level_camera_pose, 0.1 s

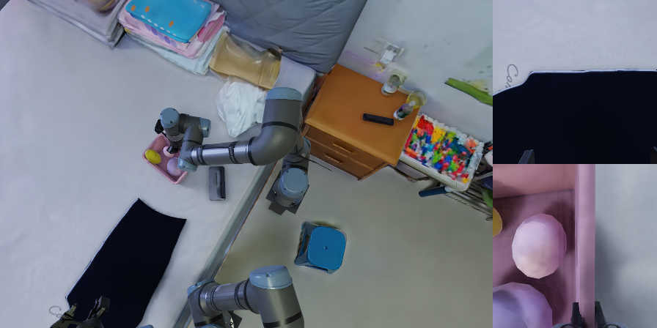R -314 1363 463, -6 100 -8, 62 10 77, 12. L -481 1017 -194, -43 87 23, 50 2 86, 88. Camera 1445, 0 96 27, 100 0 0
R422841366494600492562510577012 L380754202457587523550502586088

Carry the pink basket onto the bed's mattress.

R422842366494600492562510578000
